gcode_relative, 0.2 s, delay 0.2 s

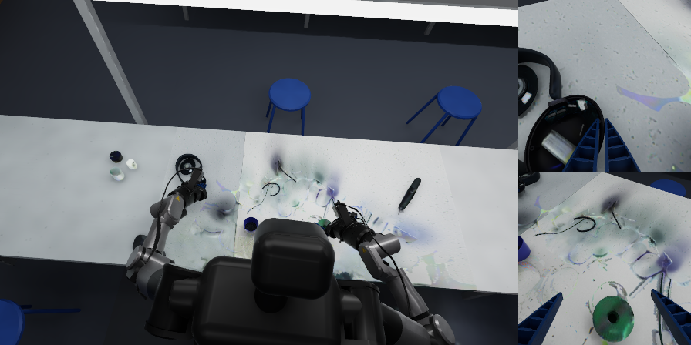R 381 -222 161, 59 45 -67, 61 -79 0, 100. L 528 321 38, 72 -27 -64, -35 -94 0, 6. Camera -90 28 1309, 49 3 -87, 10 -99 2

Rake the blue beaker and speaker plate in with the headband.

T1 G91 G1 X0.0 Y0.0 Z0.0 A0.0 B0.0 C0.0 S101.0
T2 G91 G1 X-32.1 Y-2.6 Z-0.3 A0.0 B-0.2 C-0.8 S0.0
